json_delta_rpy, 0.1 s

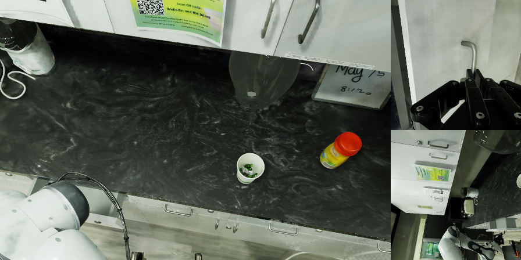R 321 376 -123, 76 -13 -64, -63 9 -77, 9. Camera 160 -94 1026, 44 0 -90, 1 -100 1

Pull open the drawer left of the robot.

{"arm": {"position": {"x": -5.2, "y": 1.1, "z": 0.0}, "grip": 0.00}}
